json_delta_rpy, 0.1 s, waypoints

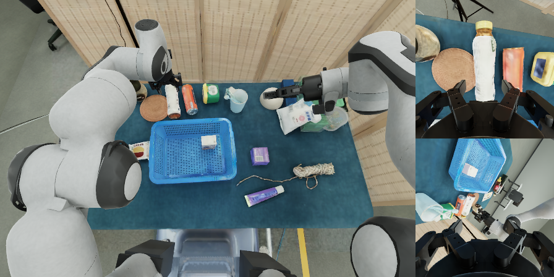R 626 -154 305, -1 90 -43, -53 36 77, 85. L 741 239 121, -1 0 -100, 26 -97 0, 68. Camera 244 1 858, 36 5 -93, 10 -99 -1

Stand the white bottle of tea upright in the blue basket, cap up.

{"right": {"position": {"x": 12.0, "y": 23.1, "z": 16.8}, "rotation": {"roll": 4.3, "pitch": 3.4, "yaw": -4.7}}, "left": {"position": {"x": 4.6, "y": 1.2, "z": -25.1}, "rotation": {"roll": 0.1, "pitch": -0.3, "yaw": -0.1}}}
